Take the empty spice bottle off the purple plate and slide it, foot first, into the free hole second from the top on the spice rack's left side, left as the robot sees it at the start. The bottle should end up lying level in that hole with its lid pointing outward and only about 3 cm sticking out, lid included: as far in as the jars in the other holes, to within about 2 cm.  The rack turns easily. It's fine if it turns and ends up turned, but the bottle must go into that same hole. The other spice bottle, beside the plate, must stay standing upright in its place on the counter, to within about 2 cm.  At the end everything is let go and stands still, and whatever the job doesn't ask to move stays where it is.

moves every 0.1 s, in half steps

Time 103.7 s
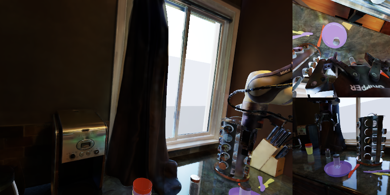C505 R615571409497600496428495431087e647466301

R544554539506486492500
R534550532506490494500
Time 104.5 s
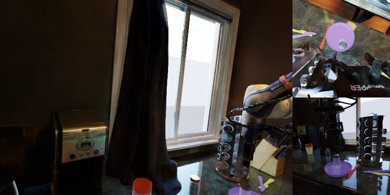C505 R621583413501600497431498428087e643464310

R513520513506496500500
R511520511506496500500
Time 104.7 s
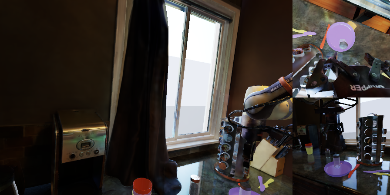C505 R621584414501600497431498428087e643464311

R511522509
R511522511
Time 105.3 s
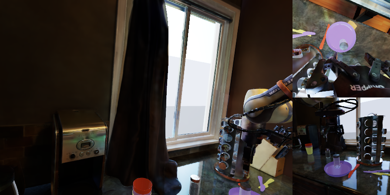C505 R621587414501600497431499428087e642464313

R509502511
R510502507
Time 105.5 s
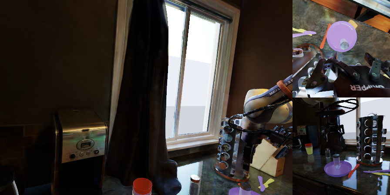C505 R622587414501600499432499427087e642464313

R508502504
hold
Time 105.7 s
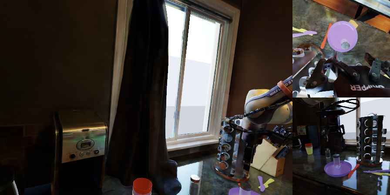C505 R623587415501600499432500427087e642464313

hold
hold
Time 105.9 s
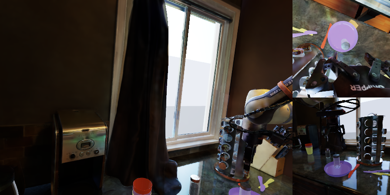C505 R623588415501600499432500427087e642464313

hold
R504514502
R510530507
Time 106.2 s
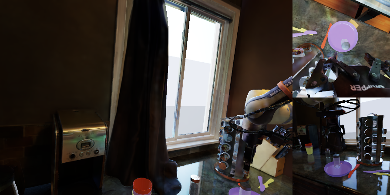C505 R623588415501600500432500427087e642464313

R511552509
R512568507
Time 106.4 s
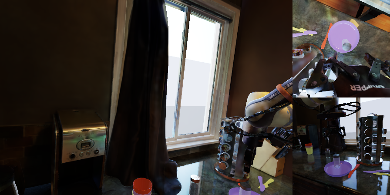C505 R624591416501600500432501427087e641464315

R508578506
R502582504
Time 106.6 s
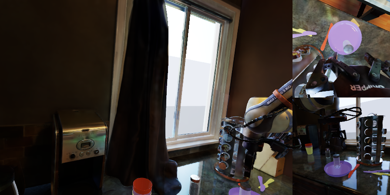C505 R625597416501600500432501426087e639464320

R496560504
R492554503
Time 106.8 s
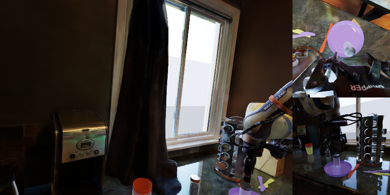C505 R626602416502600500433501426087e637464324

R488546503
R488544503
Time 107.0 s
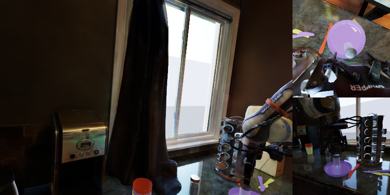C505 R626606416502600500433502426087e636464327

R488534501
R486530501
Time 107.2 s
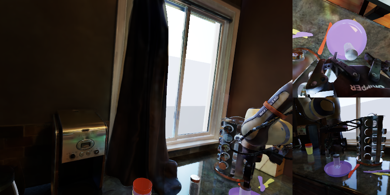C505 R626608416502600500433501426087e635464330

R486526501
R486524501
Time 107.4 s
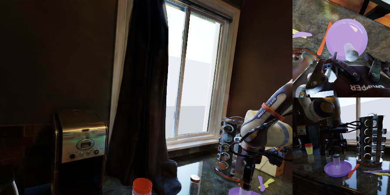C505 R626610416502600500433501426087e634464332

R486522501
R486516501
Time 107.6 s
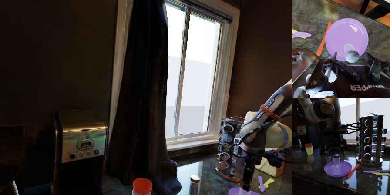C505 R626612416502600500433501426087e633465333

R486516501
R486518501
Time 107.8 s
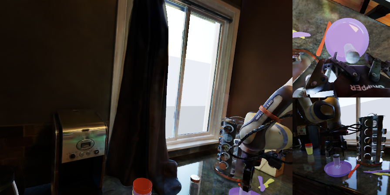C505 R626613416502600500433501426087e632465334

R486514501
R488512501
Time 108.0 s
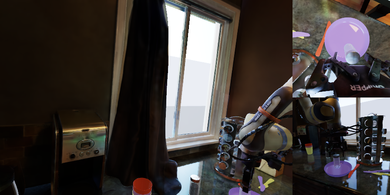C505 R626614416502600500433501426087e632465335

R488506501498502504460
R486504501498502504460
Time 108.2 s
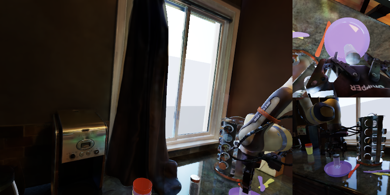C505 R626614416502600499433501426080e631465336

R486500501500502504460
R486500503500502502460
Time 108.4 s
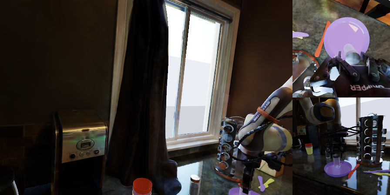C505 R626614416501600499432500426061e631465336

R488500503500502502460
R492500503500502502460
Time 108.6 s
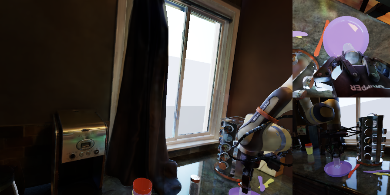C505 R625614416501600499432500426045e631465336

R498500504500502500460
R502500502500500500460
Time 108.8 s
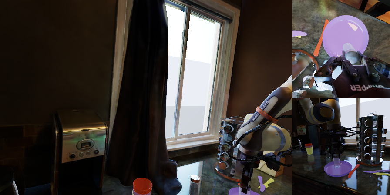C505 R624614416500600499432500427044e631465336

R502500502500500500460
R502500502500500500460
